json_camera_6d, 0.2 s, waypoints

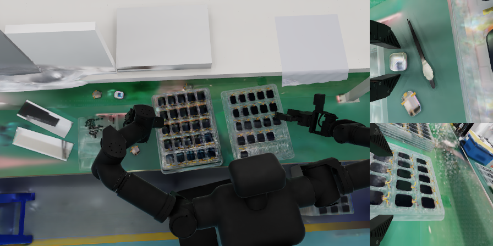R 450 -52 1499, -66 -23 71, 75 -13 65, 108. L -272 47 1515, -41 25 88, 0 96 -28, 52. Camera 1492, 0 -27 -96
{"right": {"position": [0.450, -0.052, 1.499], "rotation": [0.053, -0.965, -0.259, 0.747, -0.133, 0.651], "gripper": 0.108}, "left": {"position": [-0.272, 0.047, 1.515], "rotation": [0.913, 0.115, 0.391, -0.002, 0.961, -0.276], "gripper": 0.052}}

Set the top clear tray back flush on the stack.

{"right": {"position": [0.450, -0.052, 1.499], "rotation": [0.053, -0.965, -0.258, 0.748, -0.133, 0.650], "gripper": 0.108}, "left": {"position": [-0.272, 0.042, 1.501], "rotation": [0.913, 0.114, 0.391, -0.002, 0.961, -0.276], "gripper": 0.062}}
